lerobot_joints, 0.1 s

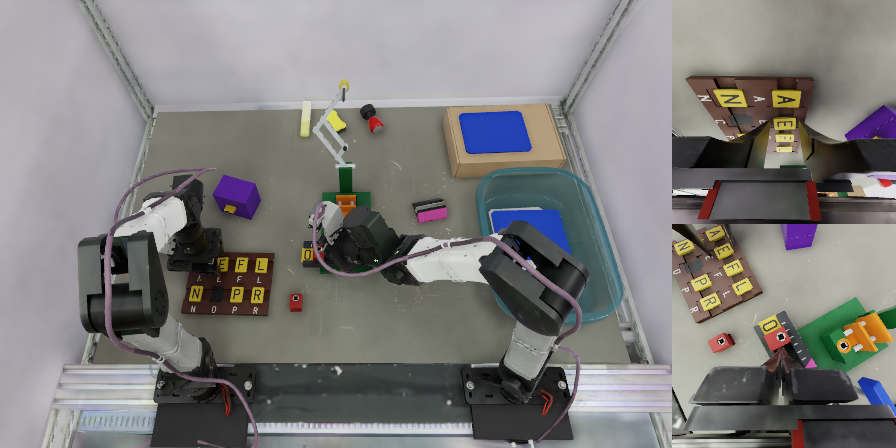R joints 52 101 51 16 -6 -6, 267 61 60, 41 71 -58, 87 -49 1, 0. L joints 5 93 53 -49 -8 -85, 263 317 27, 0 13 -99, 100 0 0, 47. Camera -167 8 959, 49 4 -87, 1 -100 -4
{"right_j1.pos": 51.8, "right_j2.pos": 101.1, "right_j3.pos": 50.6, "right_j4.pos": 15.5, "right_j5.pos": -5.9, "right_j6.pos": -5.9, "right_grip.pos": 0, "left_j1.pos": 5.0, "left_j2.pos": 92.5, "left_j3.pos": 53.1, "left_j4.pos": -49.0, "left_j5.pos": -7.7, "left_j6.pos": -85.0, "left_grip.pos": 51}

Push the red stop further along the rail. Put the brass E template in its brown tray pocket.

{"right_j1.pos": 52.9, "right_j2.pos": 102.2, "right_j3.pos": 52.5, "right_j4.pos": 15.0, "right_j5.pos": -4.5, "right_j6.pos": -4.5, "right_grip.pos": 0, "left_j1.pos": 1.3, "left_j2.pos": 89.8, "left_j3.pos": 57.5, "left_j4.pos": -56.2, "left_j5.pos": -7.0, "left_j6.pos": -88.5, "left_grip.pos": 52}
